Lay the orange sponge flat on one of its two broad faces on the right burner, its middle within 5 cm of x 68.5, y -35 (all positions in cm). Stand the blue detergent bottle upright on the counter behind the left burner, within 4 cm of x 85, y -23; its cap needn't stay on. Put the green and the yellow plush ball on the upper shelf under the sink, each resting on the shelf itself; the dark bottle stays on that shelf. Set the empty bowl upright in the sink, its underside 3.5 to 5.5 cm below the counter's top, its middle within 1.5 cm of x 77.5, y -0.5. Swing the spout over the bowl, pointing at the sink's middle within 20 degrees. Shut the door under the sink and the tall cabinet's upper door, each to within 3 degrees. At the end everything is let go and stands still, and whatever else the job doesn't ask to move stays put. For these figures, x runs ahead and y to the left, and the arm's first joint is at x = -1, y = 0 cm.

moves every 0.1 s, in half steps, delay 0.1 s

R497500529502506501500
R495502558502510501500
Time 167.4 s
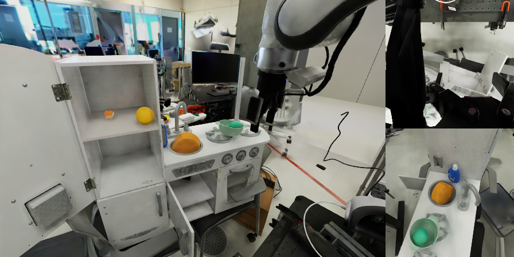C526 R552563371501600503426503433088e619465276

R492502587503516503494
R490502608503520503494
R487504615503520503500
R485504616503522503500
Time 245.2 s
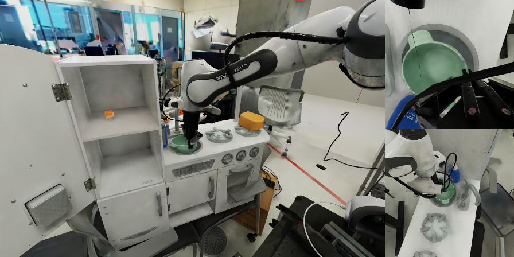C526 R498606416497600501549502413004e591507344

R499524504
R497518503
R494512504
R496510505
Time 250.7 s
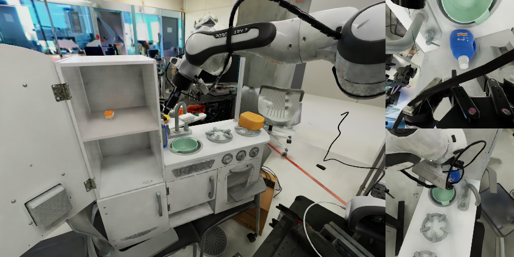C526 R472570430450587498504500400042e589511346

R503504499
R501504498
R501504498
R501502498
R489524496
R479540494
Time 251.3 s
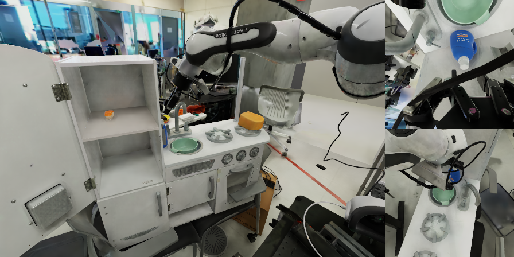C526 R472571430450587498504500400042e589511346

R476542495
R470544499
R468540505
R468536511503504503500
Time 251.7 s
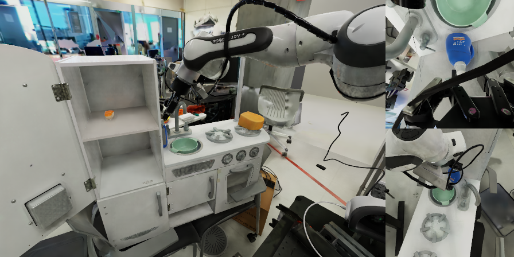C526 R470577428452588496506498400042e587513346

R469532514503504503500
R472526517505504504500
R471522519504504506500
R472520521504506506500
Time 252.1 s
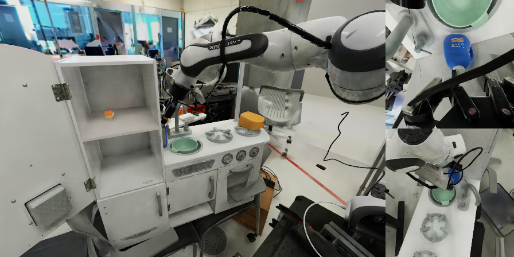C526 R468581427452588495506498400042e586514347

R472520521505504504500
R473522520505504504500
R476520518503504503500
R478516519505504504500
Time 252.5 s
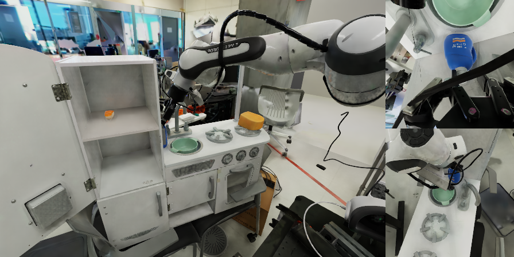C526 R467582427452587495506498400042e585516347

R481508521505504504500
R483506521505504504500
R485504522505504504500
R486504520505504504500
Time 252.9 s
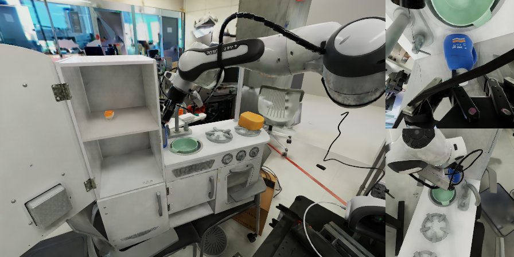C526 R466583427451587496505498400042e584517347

R486506518506504502460
R489506511504504501460
R492502505500502500461
R495498502500502500471
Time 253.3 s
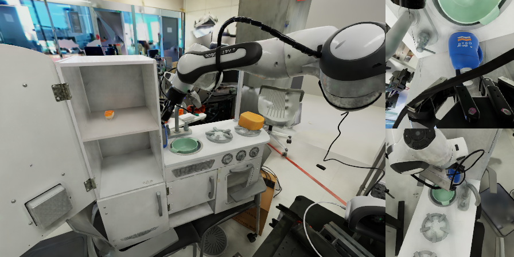C526 R464584429450587499504501400025e583518347

R503502499498500499475
R503502497498500499475
R504502495498500499475
R504500495
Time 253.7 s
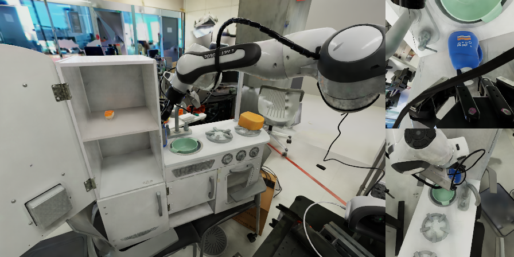C526 R464584430450587499503500400025e583519347

R504500495
R504500495
R504500495
R504500495
R504500495
R504500495
R504500495
R504500495
R504500495
R503500497
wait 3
R506472500
R512442502
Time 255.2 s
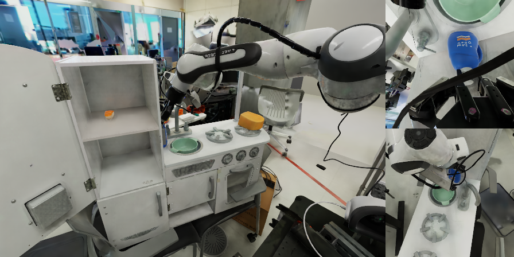C526 R465584429450587498503499400025e584518347

R539434509500504500490
R564430517502510501490
R586438521502514501490
R599454521500518500490
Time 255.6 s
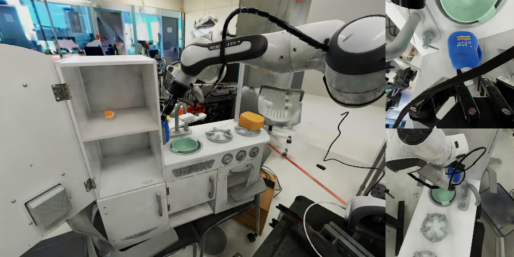C526 R469577431450587499501499400025e587515347

R598466523502520501490
R596474524502522501490
R565480515504518501490
R562482518503520503490
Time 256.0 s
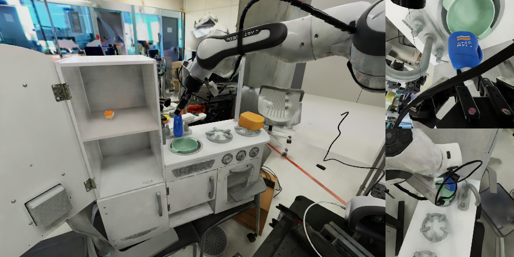C526 R486574436452587503492498400025e598506346

R563482525503522503490
R573480533505526504490
R559480530505520504490
R564480534505522504490
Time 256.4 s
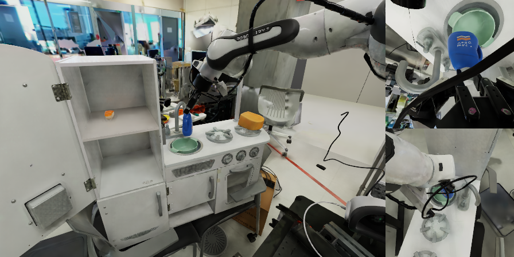C526 R495574439452587506484498401025e603502345

R566478539505524504490
R574478546506528502490
R558478538506522502490
R555478547506524502490
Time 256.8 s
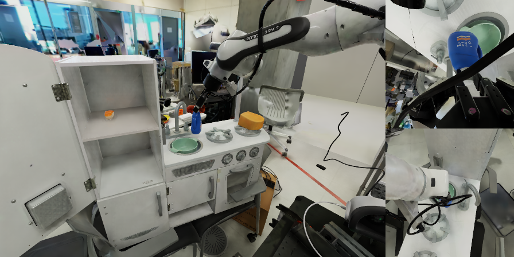C526 R507574445453588511472498404025e609499344

R550478558506526502490
R555478573507530503490
R539478560507522505490
R529476574507522505490
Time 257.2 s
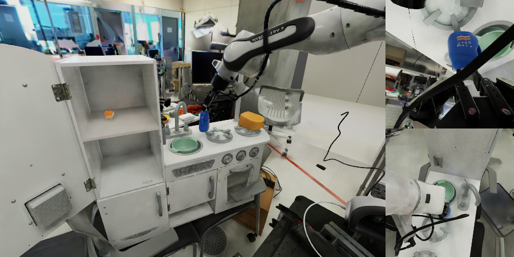C526 R514574450455588516463498407025e610498343

R520474585507524505490e470520512
R517474605507528505490e458536520
R502478589507522505490
R494484592506522507490
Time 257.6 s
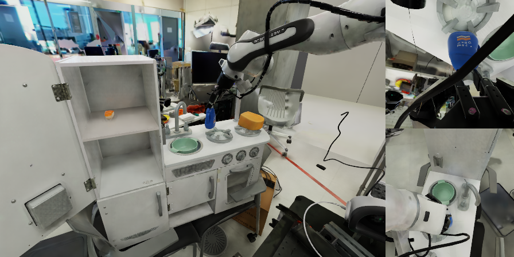C526 R522574459458588522452499412025e610499344

R492490598504522506490
R495492606504524506490
R492494593504518506490
R487510572505512504490
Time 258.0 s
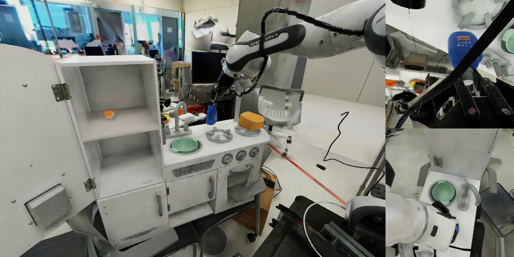C526 R525574471460587527442499418025e606505347

R483522554503508503490
R482528540504506501490
R484526535504504500490
R485518533506504500490
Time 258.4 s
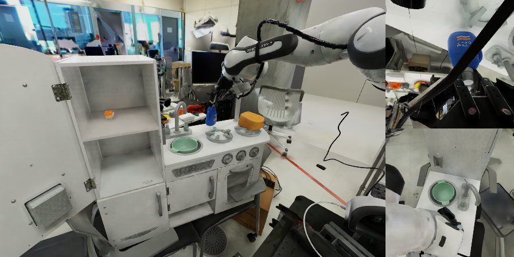C526 R525578475460587528440498420025e604511350

R486512531506504500490
R486506531508504501490
R486506531508504501490
R485506533509504499490
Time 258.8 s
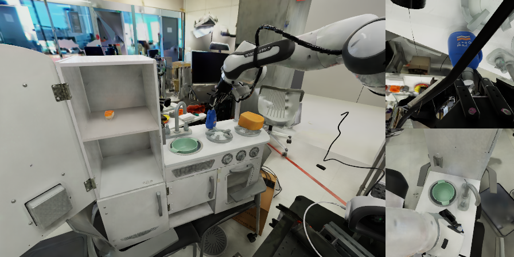C526 R525583475460588527439496421025e603513351

R485506533511504500490
R483500532511502500490
R484496530510502502490
R485496528508502501490
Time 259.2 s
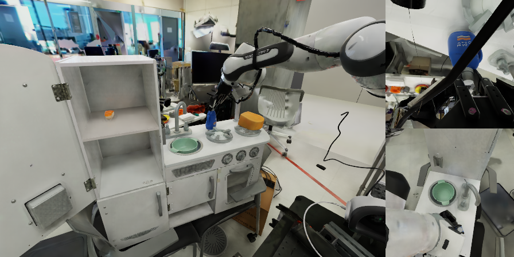C526 R525584476460588527439497421025e603514351

R485496528508502501490
R485496526508502501529
R484496526508502501529
R487496523508502501529
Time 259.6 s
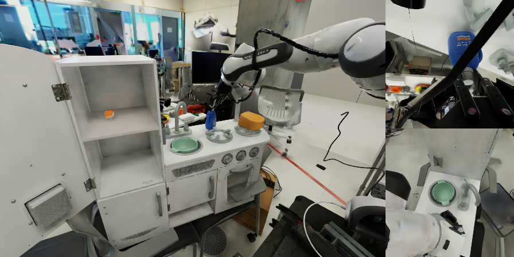C526 R524584477460587528439497421033e602515352

R490496520506502500521
R497494514504502500511
R501492509
R503492503
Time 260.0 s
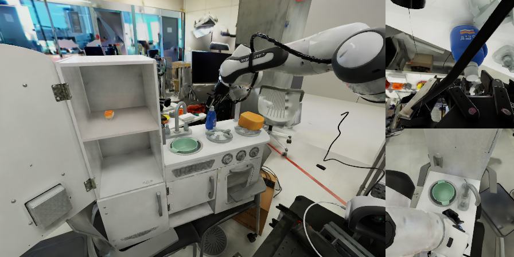C526 R522584479461587531438500421054e600517352

R503494499
R503498497
R502502494
R502502494
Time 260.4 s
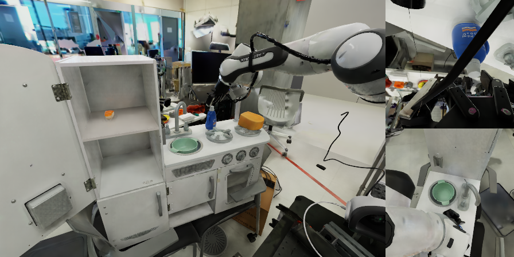C526 R523583480460586531438500422053e600518352

R502502494
R502502494
R502502494
R502502494
R502502494
R502502494
R502500494
R501498496
R503498497
R503496497
